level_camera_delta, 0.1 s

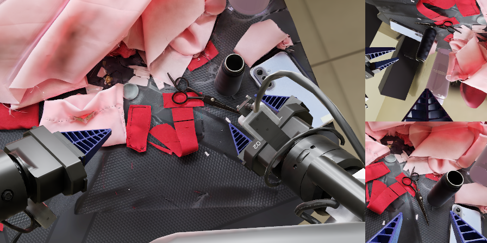R 105 779 206, -48 61 63, 66 -22 72, 63. L -116 716 155, 68 57 46, -71 35 62, 0. Camera 932, 0 97 24, 100 0 0

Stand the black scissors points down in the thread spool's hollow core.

R472502512492489487493
